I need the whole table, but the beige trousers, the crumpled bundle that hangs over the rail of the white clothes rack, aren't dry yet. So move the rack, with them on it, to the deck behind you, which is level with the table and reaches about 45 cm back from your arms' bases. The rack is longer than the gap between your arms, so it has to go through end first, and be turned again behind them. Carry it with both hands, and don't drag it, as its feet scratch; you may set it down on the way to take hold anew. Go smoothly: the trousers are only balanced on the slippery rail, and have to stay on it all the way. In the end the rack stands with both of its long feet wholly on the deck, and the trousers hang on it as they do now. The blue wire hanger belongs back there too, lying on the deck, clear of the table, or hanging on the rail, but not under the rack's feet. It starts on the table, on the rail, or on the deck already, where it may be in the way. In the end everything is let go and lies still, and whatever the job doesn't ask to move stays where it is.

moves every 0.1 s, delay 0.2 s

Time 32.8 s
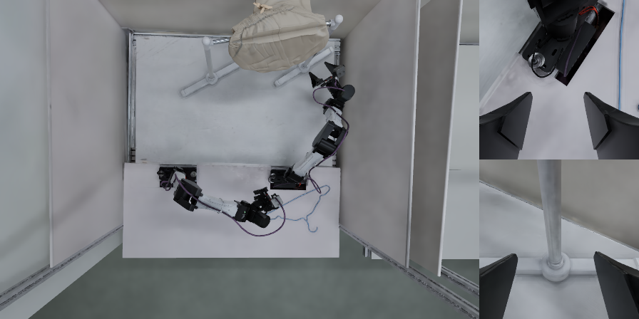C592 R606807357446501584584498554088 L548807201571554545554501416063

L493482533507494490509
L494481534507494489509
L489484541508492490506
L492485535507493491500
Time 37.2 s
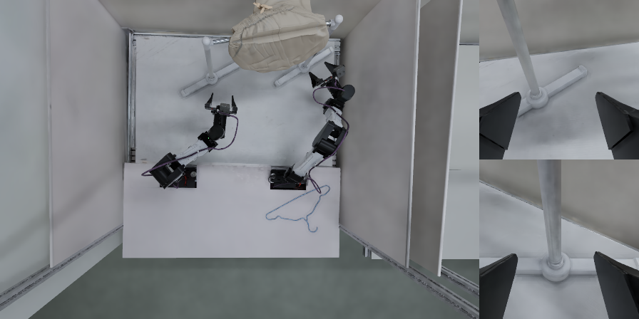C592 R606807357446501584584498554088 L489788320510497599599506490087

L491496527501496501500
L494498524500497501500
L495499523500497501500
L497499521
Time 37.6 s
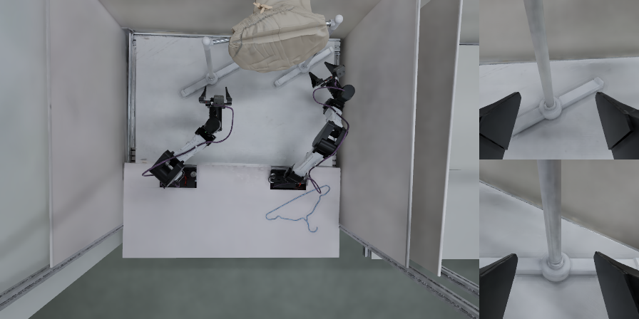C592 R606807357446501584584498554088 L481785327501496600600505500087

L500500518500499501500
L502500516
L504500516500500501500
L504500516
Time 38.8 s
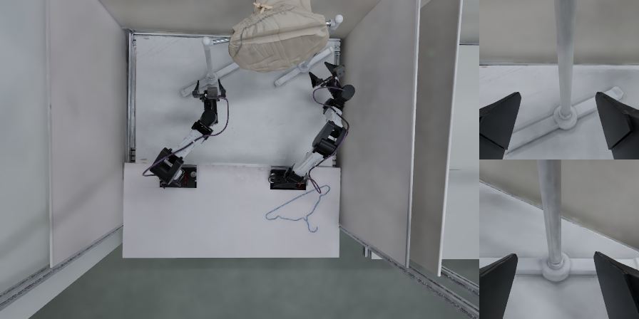C592 R606807357446501584584498554088 L474784334493496600600506507087

L505500504
L502498502
L501498501
hold
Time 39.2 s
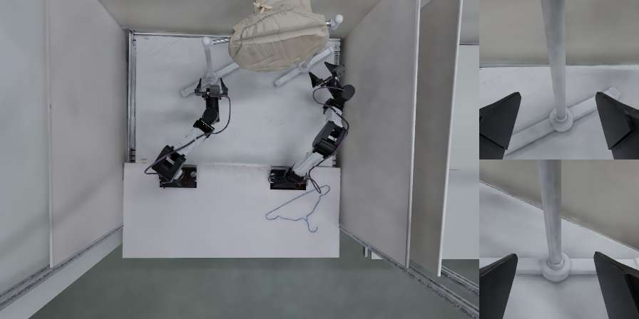C592 R606807357446501584584498554088 L476785336495497600600507505087

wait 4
R497499504 L499500505
R494498507 L499499511
R487496517 L498498524
R481495526500501500500 L497498533
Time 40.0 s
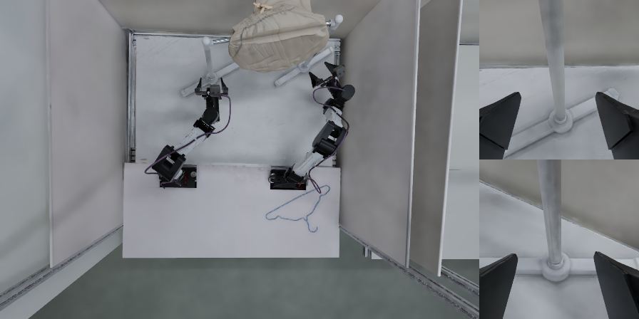C592 R606807357446501584584498554088 L476785337495496600600507505087

R481495525 L498499526
R480500526 L500502524
R485505523498503501500 L502502521499503500500
R490505525498503501500 L502500523
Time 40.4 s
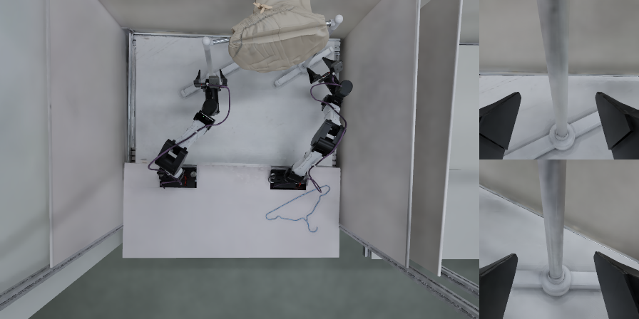C592 R601804363445500583583497555088 L475784346493495600600506507087

R491504521498503501500 L500501519
R491503518 L500502515
R492502516 L502501512
R493502515 L502501511
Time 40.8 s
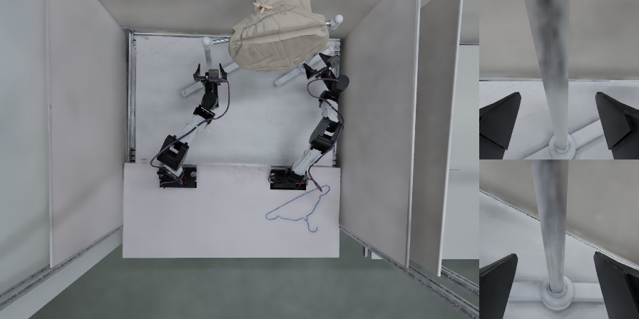C592 R598805368445500584584498555088 L475784353494495600600507506087

R493502514 L502501510
R492503513 L501501509
R492502513 L501501509
R492502514 L500501510
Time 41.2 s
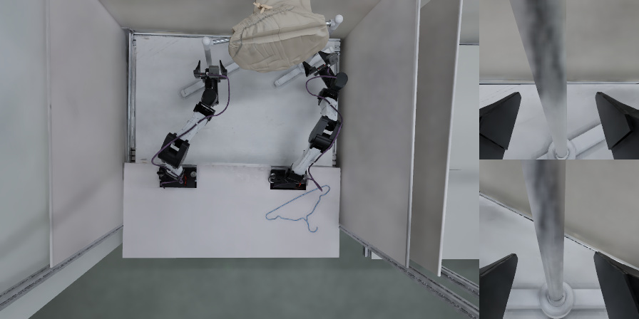C592 R597805371446501584584498554088 L475783356495495600600507505087

R493502511 L500501507
R495502509 L501502504
R496502506 L501502501
R497502506
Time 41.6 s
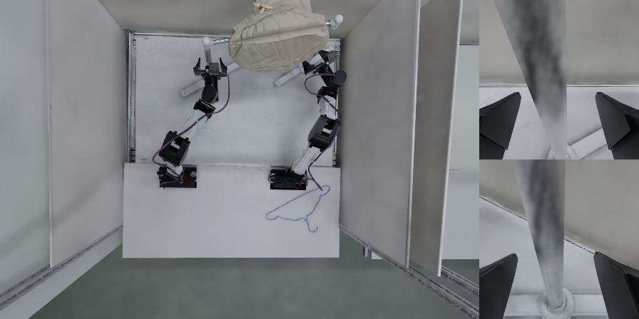C592 R596805373446501584584498554088 L475783359495495600600507505087

R497501506
R497501506501501500460 L501501500499501498460
R496501505500500500460 L501501500500500499460
R497501503500500500460 L501500500500500499460
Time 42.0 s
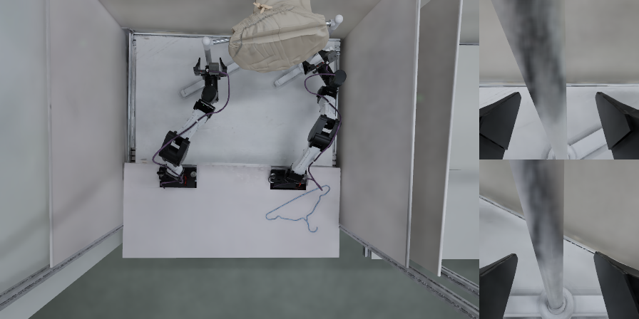C592 R596805374447501585585499553083 L475784359496496600600508505082

R498499502501500499460 L500499500500500499460
R500498500501500499460 L500498500500500499460
R501499500501500499469 L500499500500500499471
R501499500500500500478 L501499499500500501480
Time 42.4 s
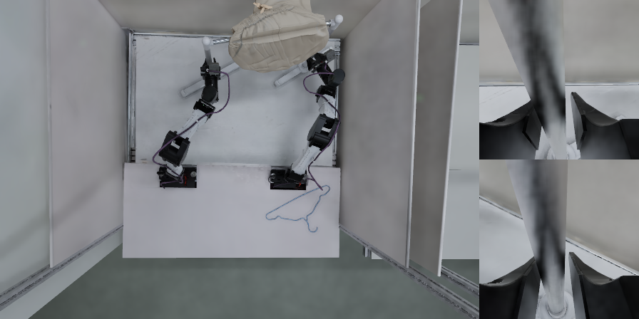C592 R594806375447501585585499553026 L475784359496496600600506505025

R501499500500500500478 L502499499500500502480
R501499500500500500478 L501499499500500502480
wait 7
R501495499 L499495500
R501491499 L499491500
R500481496 L498481499
R499470493501501500490 L497471497500501501490
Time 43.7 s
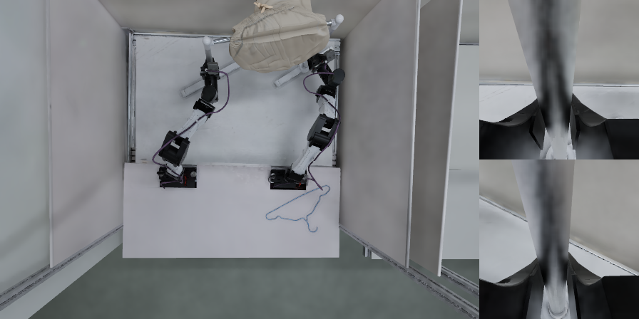C592 R594806375447501584584498554022 L475784359495496600600505505021

R496456483501502500490 L493456491501502501490
R492442473501503500490 L489443485501504501490
R486428458503505500490 L484431478503506501490
R489431466505505499490 L486437482505506501490
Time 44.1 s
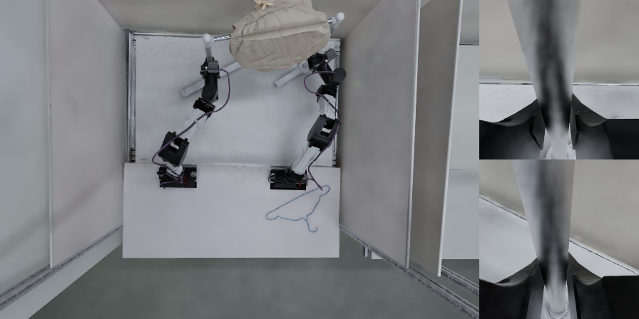C592 R594805373447504585585500553022 L475782359495500600600506505021

R486423461508506499490 L482434481506506500490
R490434475510504499490 L486447487507504499490
R485439462508504499490 L481448483506506500490
R480435453509502499490 L477446479506507500490
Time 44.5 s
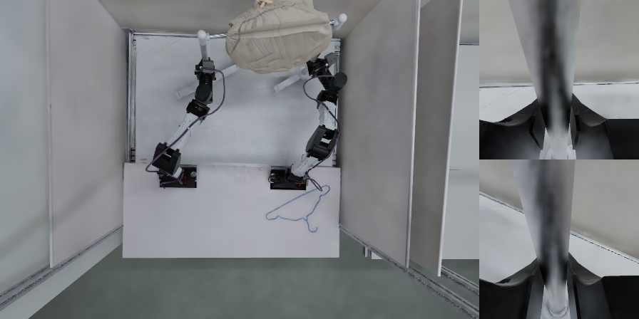C592 R591795363450508586587503550022 L471770354500502600600506500021

R483441459509502499490 L480452482506506500490
R482437460511500499490 L479451481507506499490
R483438463512498499490 L480453482508506498490
R480446457511497499490 L478459483506507499490
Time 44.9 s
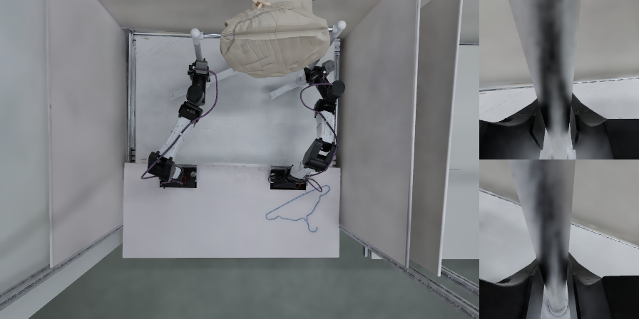C592 R587788353453510588588504547022 L467762351506503600600507494021

R483452464510497499490 L481464485506506499490
R482449463512496499490 L480463485506506498490
R481448462512495499490 L480462485507506498490
R478449455512494499490 L478463484506507498490
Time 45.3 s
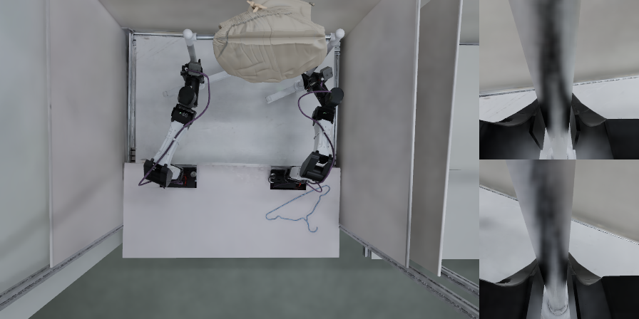C592 R582781343452511587588504547022 L463756348511502599599507489021

R481451463512494499490 L481465485506506498490
R480449462513493499490 L480463486507506498490
R478451461513492500490 L479463487506507498490
R473454454512490500490 L477464488506508498490
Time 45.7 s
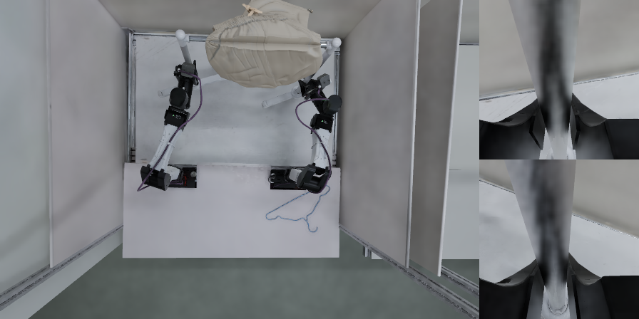C592 R577776334451512586587504549022 L459752345517502599598506483021

R477456461512491500490 L479466489506506498490
R476455461512490500490 L479463489507506498490
R473458460512489500490 L479460489508506499490
R469460454511487500490 L476459490508507499490
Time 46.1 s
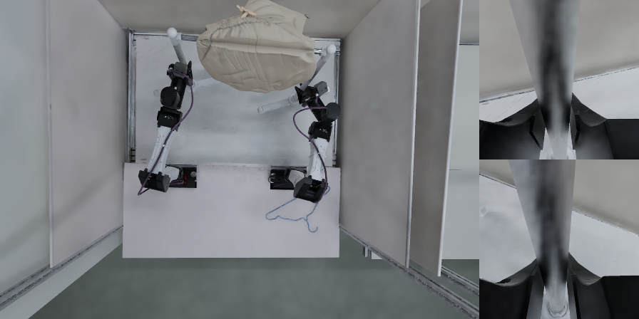C592 R572771324447511584585505552022 L455750344524504597597504475021

R472463460511488499490 L478460491509505500490
R471464459512486499490 L480457491511506500490
R470467459511485499490 L480454492512506500490
R466468454511483499490 L478452493513507501490
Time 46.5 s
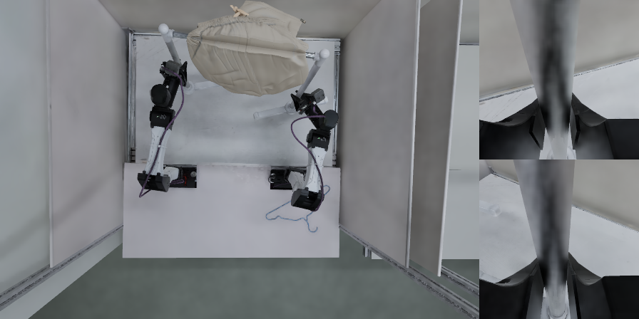C592 R566766315443511581582507557022 L451749343532508595595500468021

R470471461512484498490 L481452494514506501490
R470473459512484498490 L483452496515506501490
R469478459511483497490 L484453498515507501490
R465480454510480497490 L482454499514508501490
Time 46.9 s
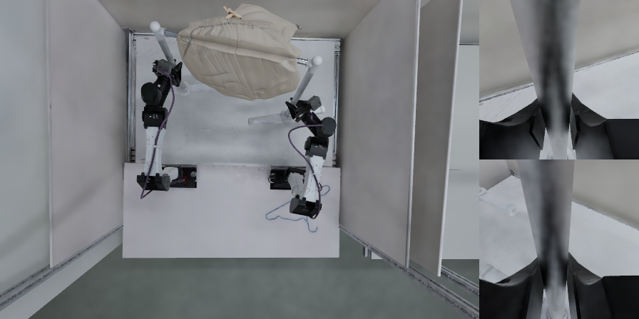C592 R559761306436509577577508563022 L447747342538509592592498462021

R470482460510482496490 L485455500515507501490
R470483459511481496490 L488454499515507501490
R469484458511480496490 L489454499515508501490
R464482452511477497490 L487453499515509500490
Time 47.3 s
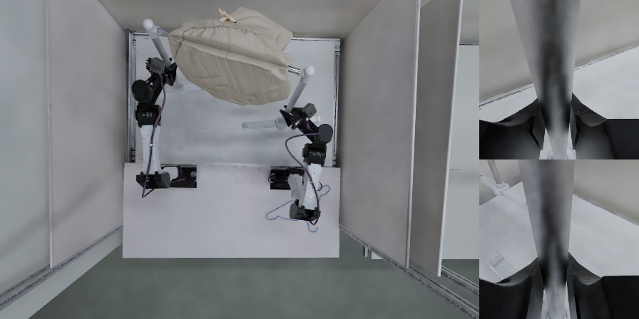C592 R552757297429508570571510570022 L443745342545509589589497455021

R469482458511479497490 L489454499515507500490
R469482455512477497490 L491456497514508499490
R469481453512476498490 L492457496513508499490
R465480447512473498490 L492458496512509499490
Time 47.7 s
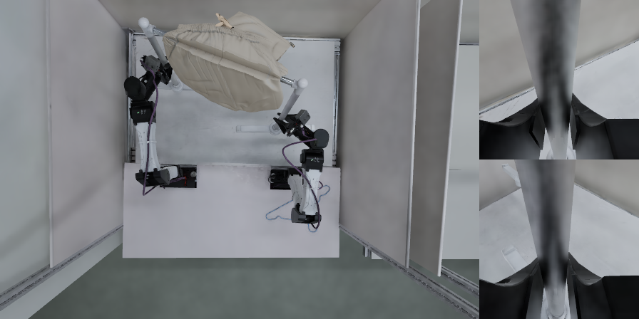C592 R545756288423509563563512576022 L441742343552508585585498448021

R470479453512476499490 L493462495511508498490
R472478451511476500490 L496465494510508497490
R471480448510475501490 L498467493509508497490
R469479444510473501490 L499468493508509497490
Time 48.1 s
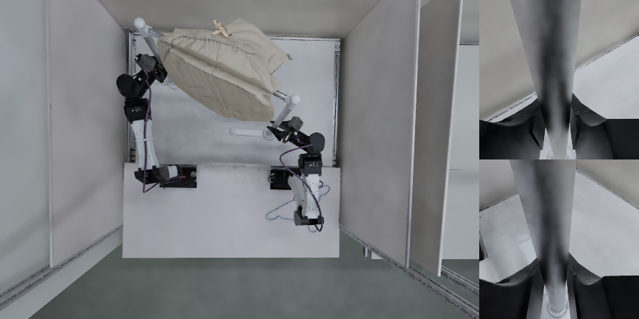C592 R537755279415509551552511585022 L439738343559505581581501441021

R469478439510471502490 L502467491508510497490
R472477438509470503490 L504467489507510497490
R475477441509471504490 L505469488506509497490
R477478438507470505490 L507472486505509496490
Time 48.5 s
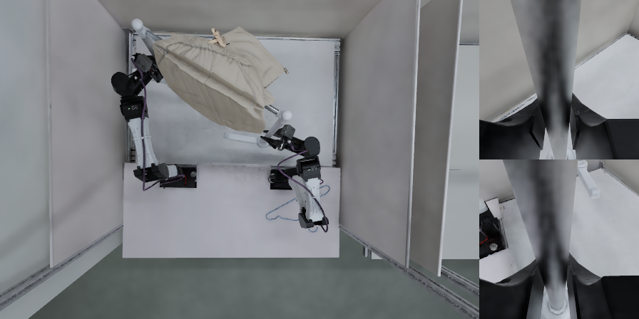C592 R529754268407510537538510592022 L439736342566503575575502434021

R478478436506468505490 L509475484504509496490
R481479439506470505490 L509477485503508496490
R483478438505470506490 L511476482503508496490
R486479439505470506490 L513475480503508496490
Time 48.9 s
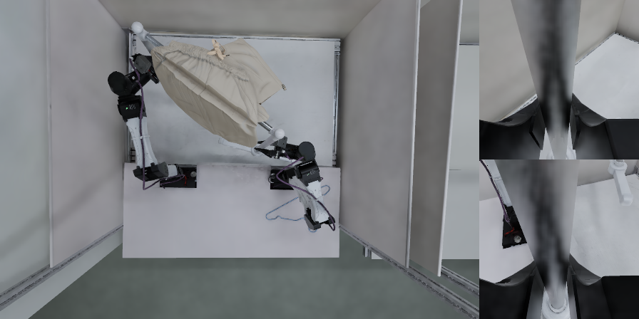C592 R522752256402509518518510598022 L440734339572502569569503428021

R489480444505473507490 L512475481503507496490
R491480442504472507490 L514474477503507496490
R493480439503471507490 L517474474503508496490
R495481444503473507490 L515474474503506497490
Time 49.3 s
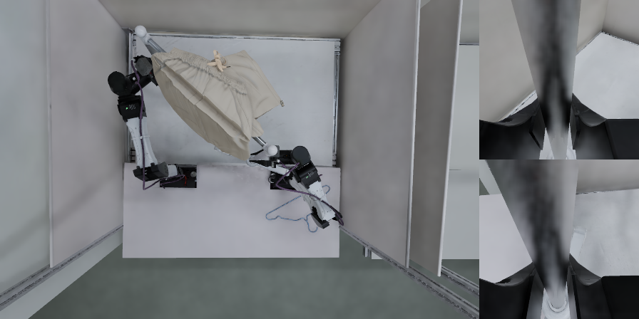C592 R516751243400508498498509600022 L443734336578502562562503422021

R497481442502472507490 L517474470503506497490
R499482442501472507490 L517475468502506497490
R500483447500474506490 L516478470502505496490
R502484444499473506490 L518481468501505496490
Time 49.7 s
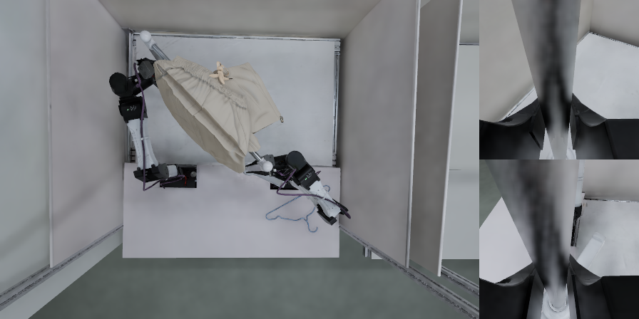C592 R513749231403506478479508597021 L447732332583501556556504417021

R504485443498472505490 L519485467500505496490
R505485448499474505490 L517486472500505497490
R507486445499472505490 L519487470501505497490
R508487445498472505490 L520489468500505497490
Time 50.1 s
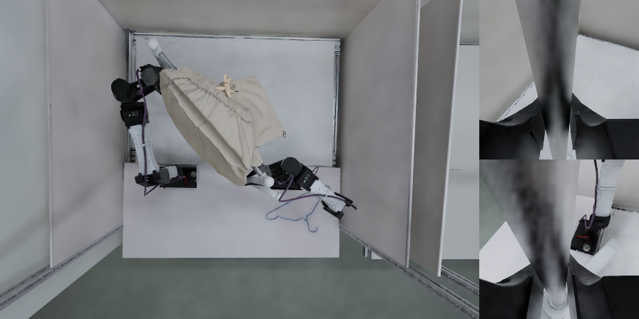C592 R511747218409504460460506591022 L451730324586500551551504414021

R508489450498475504490 L518490469500504497490
R510490448497474504490 L519488466501504498490
R512491448497474503490 L520488464501504498490
R512492451496476501490 L519490466500503498490
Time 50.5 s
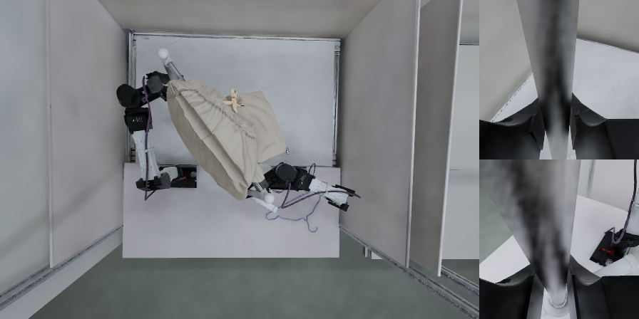C592 R510746205419502442442504581021 L457729317589500545545503411021

R514495449496475500490 L521492463501503498490
R516496449496476499490 L521493462501503498490
R516497448495476498490 L522494460501503498490
R518498447495478497490 L523492457501503498490
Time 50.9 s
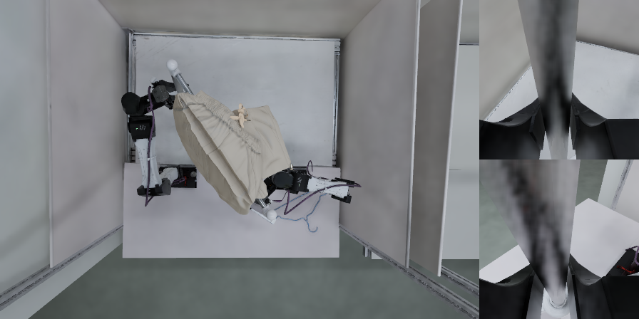C592 R511744192431500428428500569022 L462728308591500541541503409021

R519499451495481496490 L520491459502501498490
R518500456495485495490 L518492462502500498490
R516501463495487494490 L515492468502500498490
R511502476495492493490 L509492479502500497490
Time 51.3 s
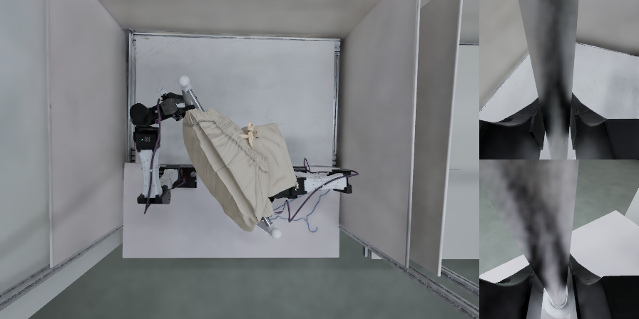C592 R514744177446498416416496554022 L469729297593501537537502407021

R509502481495494492490 L507492483503500497490
R509502483495495492490 L507492484503500497490
R510502481495495492490 L508492482503500497490
R510502482496495492490 L507490483503500497490
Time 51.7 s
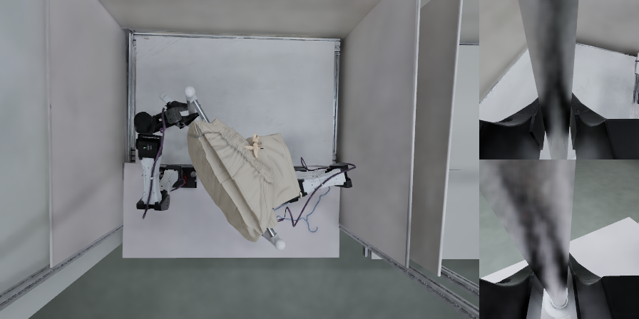C592 R517744170452498412413496548022 L472729291593502537537502407021

R509503484496496492490 L505490484503500497490
R508503486496496492490 L505490485503500497490
R509502486495496492490 L505491486503500497490
R510502486495495492490 L505491485503500497490
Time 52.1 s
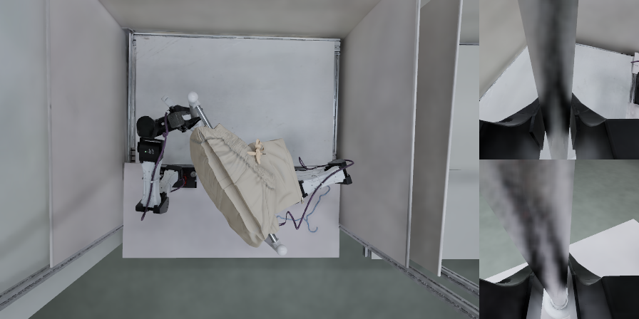C592 R518744166453498412412495547022 L474729287593502536536502407021

R508502488495496492490 L504491487503500497490
R507502490495496492490 L503491490503500497490
R506502493495496492490 L502491492503500497490
R505503494496496492490 L502491493503500497490
